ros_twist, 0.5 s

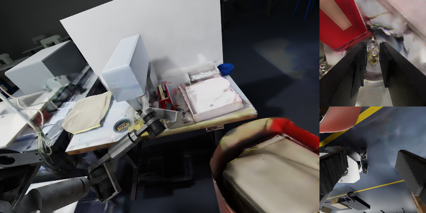R 501 -442 17, -21 2 -98, 0 -100 -2, 72. L 833 362 26, 69 10 -72, 4 -99 -10, 18. Base. Head 30 44. Camera 329 20 590, 61 50 -62, 42 -86 -28

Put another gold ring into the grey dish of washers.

right_twist: {linear: {x: -0.001, y: -0.001, z: 0.000}, angular: {x: 0.00, y: 0.00, z: 0.00}}
right_gripper: {position: 0.072}
left_twist: {linear: {x: -0.160, y: 0.109, z: 0.052}, angular: {x: 0.35, y: 0.01, z: 0.16}}
left_gripper: {position: 0.016}
cmd_vel: {linear: {x: 0.000, y: 0.000}, angular: {z: -0.004}}
head: {pan: 0.00, tilt: 0.00}
